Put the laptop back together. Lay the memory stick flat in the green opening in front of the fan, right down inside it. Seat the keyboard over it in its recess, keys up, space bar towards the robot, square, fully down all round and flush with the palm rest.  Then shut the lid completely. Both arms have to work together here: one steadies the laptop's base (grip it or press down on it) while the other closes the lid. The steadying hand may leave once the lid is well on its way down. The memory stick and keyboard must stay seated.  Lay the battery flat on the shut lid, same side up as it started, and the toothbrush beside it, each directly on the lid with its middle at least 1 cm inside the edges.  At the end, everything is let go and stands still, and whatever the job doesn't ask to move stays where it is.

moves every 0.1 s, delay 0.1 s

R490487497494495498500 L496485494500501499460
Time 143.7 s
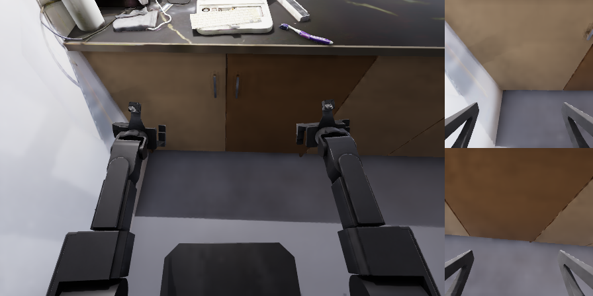C560 R577634347511555583599483499099e583608230 L437634346489554584599515503099e434608227

R479475493487489496500 L492471487499503498460
R475457497489486495500 L487456485502504498463
R478449502492486495500 L480455484503503500484
R477451502491486495500 L483457484502503500500
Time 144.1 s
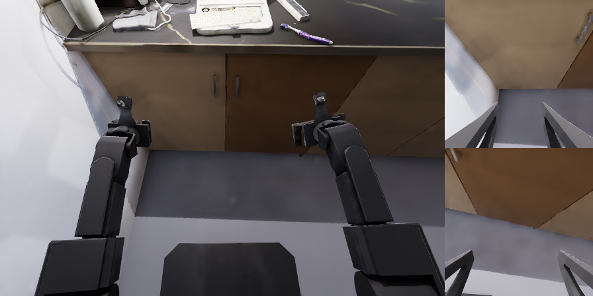C560 R569628343504572569597480516099e586606234 L435624342495555583600510500049e430607225

R475456499490486495500 L486458483501504499500
R476456499490486495500 L485457483502504499500
R476457498489486495500 L484456483502504500500
R477458499490486495500 L485457483501504500500
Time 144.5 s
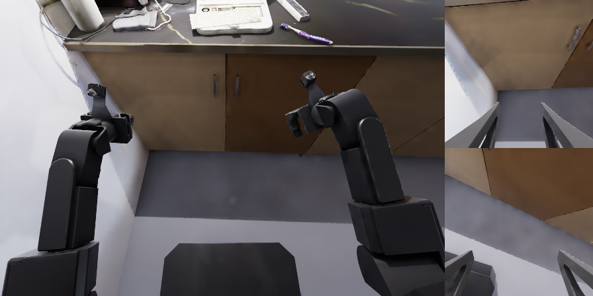C560 R559614340497585553590480538099e591600247 L430609336502555583600505494047e423605221

R477459498489486495500 L486457484501504500500
R485461496489485490500e592381582 L485458484502503500500
R491462494487484487500e562374579 L486458483502503500500
R482464491486483489500e525387568 L487459482501504500500
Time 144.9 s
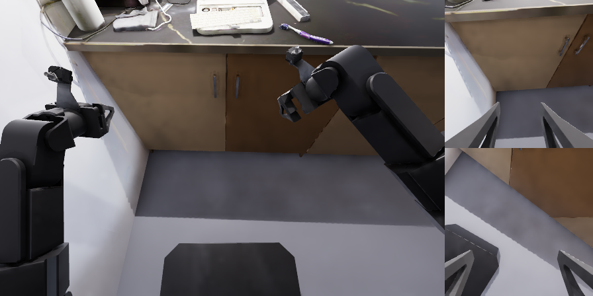C560 R549599338490593535582488556099e610575270 L426594330508555583599501490047e415601219

R479465493487484490500 L487459483501504500500
R478471494487486491500 L485458484501503500500
R476477494487487493500e478433536 L486457485502503500500
R473482496489487493500 L490471491502502502500
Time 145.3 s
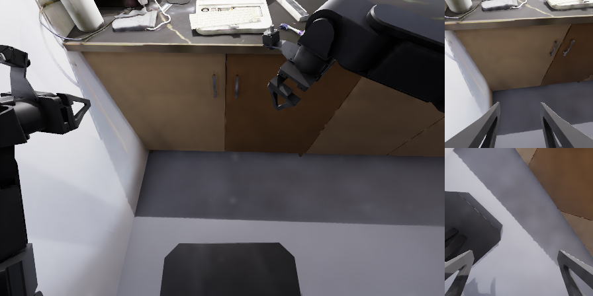C560 R538587332495599512566495575099e612539292 L422580323515556582599497483047e407596218

R473481499492487494500 L494484498503500502500e484488498
R481491499494492497500e478467516 L499495500e487490497
R481493500500491498500e480474512 L501499498
R477493497501488499500 L503503497
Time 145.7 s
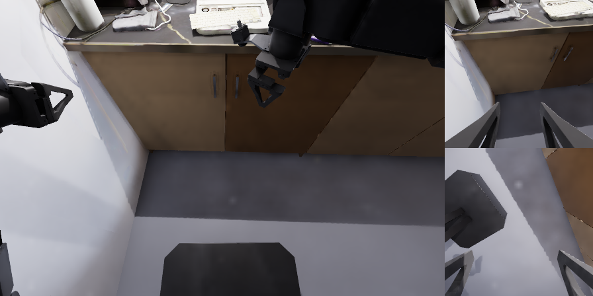C560 R528581330500600501552499586099e601523301 L419573322514553584599499484047e402593217

R470493494500487499500 L503502498
R467497493500487500500e471482513 L502501499
R468499495500487500500e469478512 Le490492497
R471498497502487498500 Le489491497
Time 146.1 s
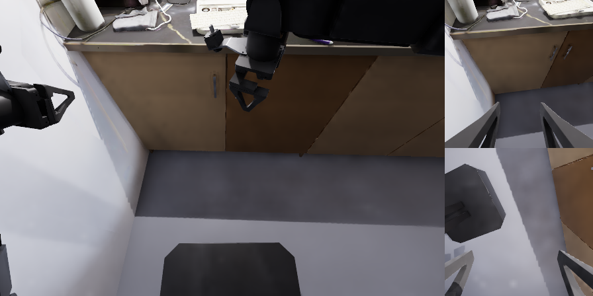C560 R516580327500600501535499594099e592518306 L419574322515553583599498483047e402592217

R467500495501488499500
R466504494501487499500e464485510
R465503495501487500500e462481508
R468500497501487498500
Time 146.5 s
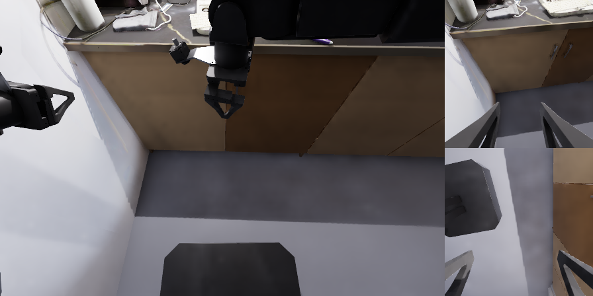C560 R502581323500600503515497599099e579513309 L419574321515554583598500483047e399590216

R467501497501488499500
R469504496500489499500e463486503 Le493494499
R479503498500493500500e472480500 Le492493499
R487499503502495499500 L499501498
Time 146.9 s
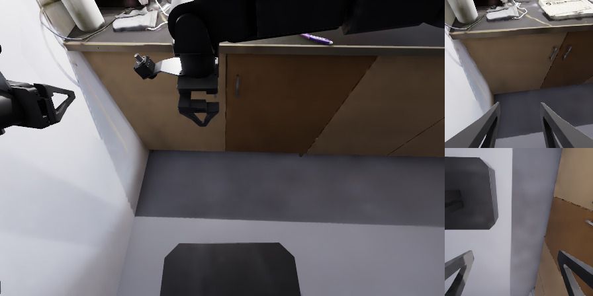C560 R489582319500600503497497600099e565509311 L420574322515553583598498483047e399590216

R487499503501496500500
R485502500500495499500e478489499
R485502498500495500500e478487498
R491499502502497499500
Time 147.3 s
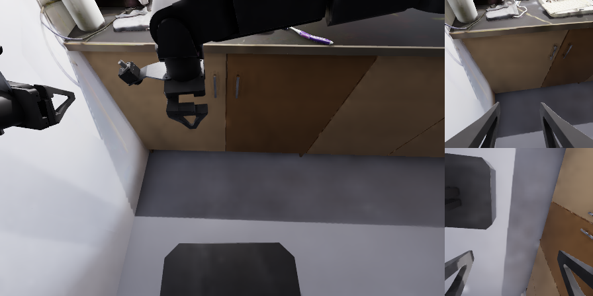C560 R484582318500600503489497599099e557505311 L419574322515554583598499483047e398589216

R493498504501498500500
R493500502500498500500
R492500501501498500500e488492498
R492500501501497500500e487492497
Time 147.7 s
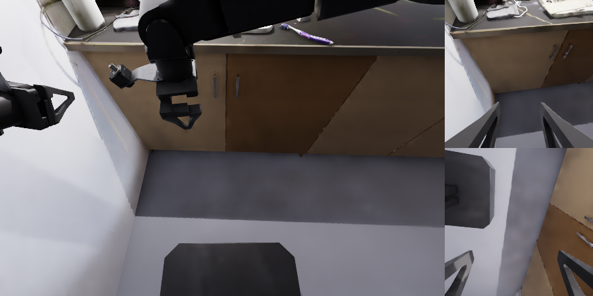C560 R480582318500600504485496599099e553502310 L419574321515554583599499483047e397589215

R494498502 Le495496500
R496498503 Le495496500
R499499502
R500499502
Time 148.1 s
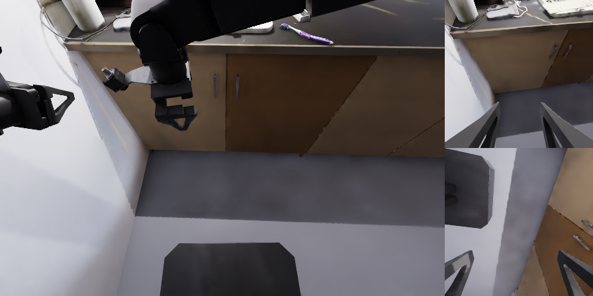C560 R479582318500600506483494598099e550501310 L419574321515554583598499483047e396588215

hold
hold
R500499502
R500499502
hold
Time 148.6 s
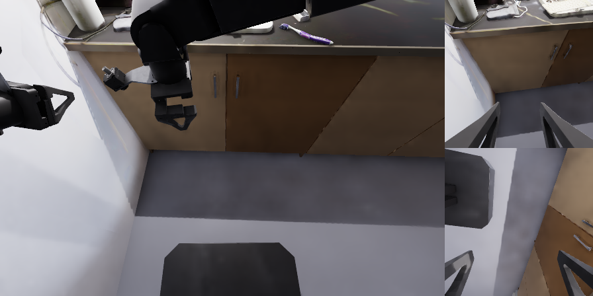C560 R479582318500600505483495598099e550501310 L419574321515554583598499483047e396588215

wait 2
B505499499
B510498499
B514498500
B518497500
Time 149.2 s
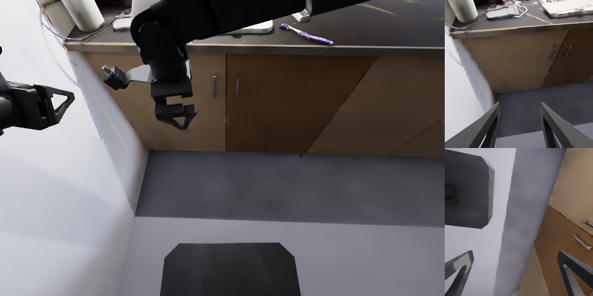C560 R479582319500600505483495598099e550501310 L419574322515554583598499483047e396588216

B520496500
B520496500
B520496500
B520496500
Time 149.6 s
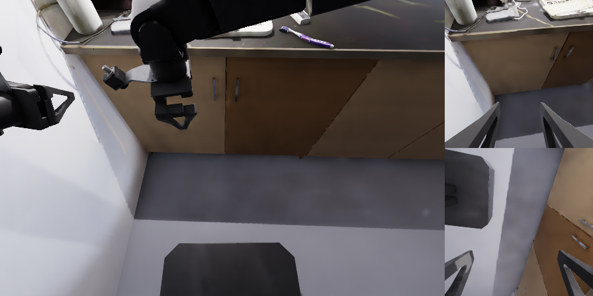C559 R478580323500600505484495599099e549499314 L419572326516554583598499482047e395586220

B520496500
B520496500
B521496500
B521496500
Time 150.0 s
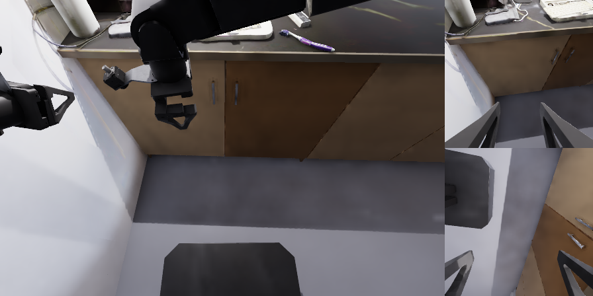C559 R477580323500600505483495598099e548499315 L418572326515554583599499483047e395586219

B521496500
B520496500
B520496500
B520496500
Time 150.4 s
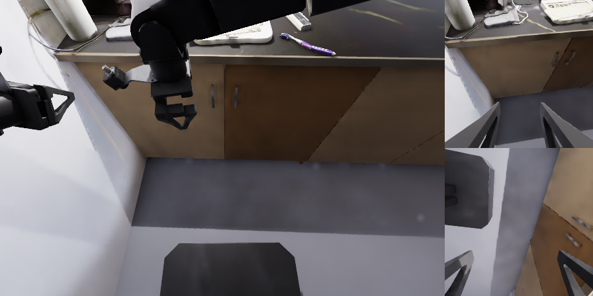C561 R476577323500600505483495598099e547496315 L417569326515554583599499483047e394583220

B520497500
B520497500
B520497500
B520496500
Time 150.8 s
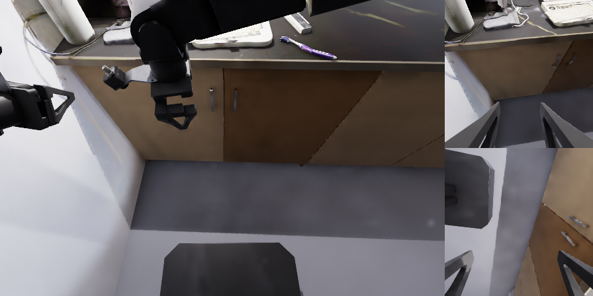C560 R478585320500600505484495599099e549503311 L419577323516554583598499482047e395590217

B520496500
B520496500
B520496500
B520496500
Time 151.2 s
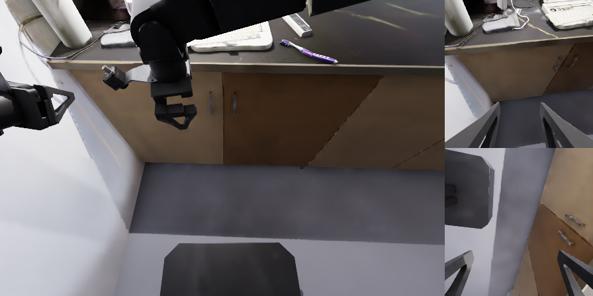C559 R474583322500600505484495599099e545502313 L415575326515554583598499482047e391589219

B521496500
B521496500
B521496500
B521496500
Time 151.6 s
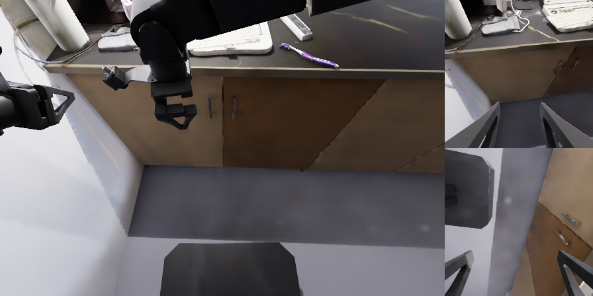C560 R477581321500600505483495598099e548499313 L418573324515554583599499483047e396586217

B520496500
B520496500
B520496500
B520496500
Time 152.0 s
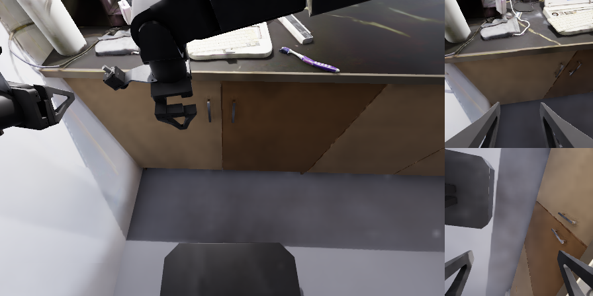C559 R482583325500600505484495599099e553502316 L423575329516554583598499482047e399589223

B520496500
B520496500
B520496500
B520496500
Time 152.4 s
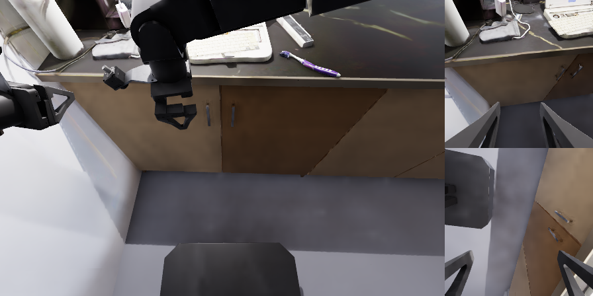C560 R478581321500600505485495599099e548500311 L419573325517554583598499481047e394587219

B520496500
B520497500
B520497500
B520497500
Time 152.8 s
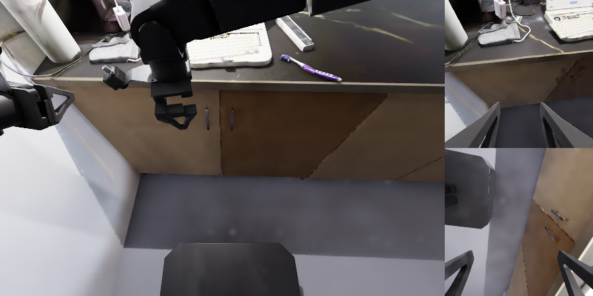C560 R477582323500600505483495598099e548501315 L418574326515554583599499483047e396588219

B521496500
B521496500
B521496500
B520496500
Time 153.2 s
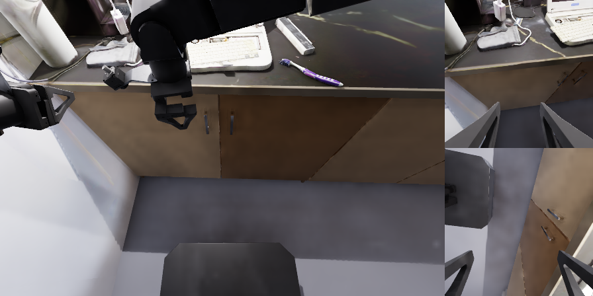C560 R475585323500600505483495598099e546504315 L416577326515554583599499483047e393591220

B520496500
B520496500
B520496500
B520496500
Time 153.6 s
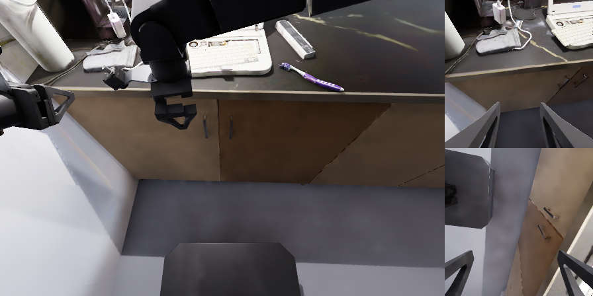C560 R480582320500600505483495598099e551501312 L421574323514554583599499483047e399588216

B520496500
B520496500
B520496500
B520496500
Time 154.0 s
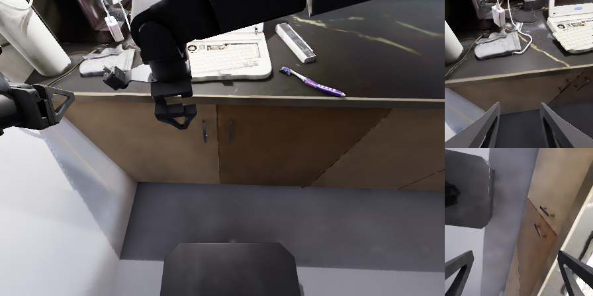C559 R475583320500600505482495598099e547502313 L416575322514554583599499484047e395589215

B520496500
B521496500
B521496500
B521496500
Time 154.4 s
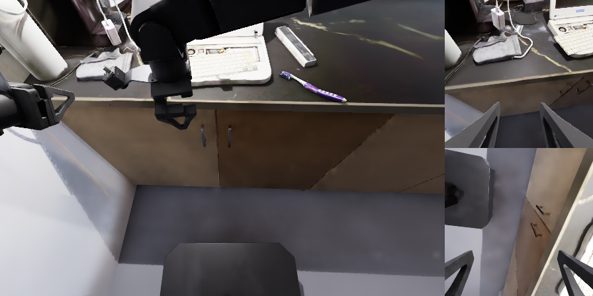C559 R479577324500600505483495598099e550495315 L420569327515554583598499482047e397582221

B520496500
B520496500
B520497500
B520497500
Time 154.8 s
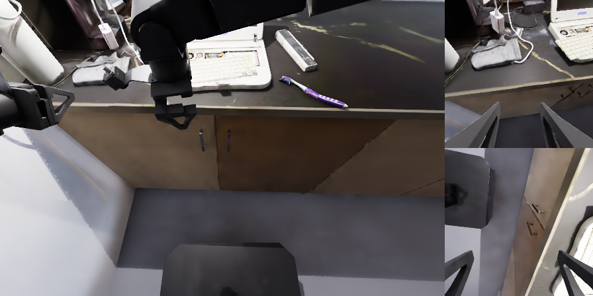C560 R478581319500600505483495598099e549499310 L419573322515554583598499483047e396586216

B520497500
B520496500
B520496500
B520496500
